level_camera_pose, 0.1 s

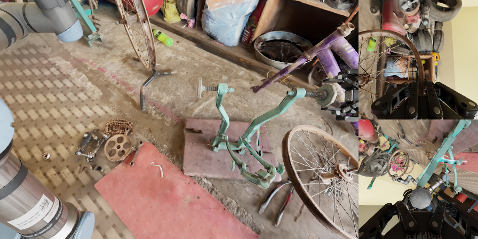R 407 345 323, -100 0 7, -6 56 -83, 76. L -206 122 743, 48 0 88, 0 -100 0, 17. Camera 751, -1 82 57, 100 1 0
R602586331400500507494556417076 L449531436548500588500400500017

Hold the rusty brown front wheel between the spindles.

L454531434548500588500400500000
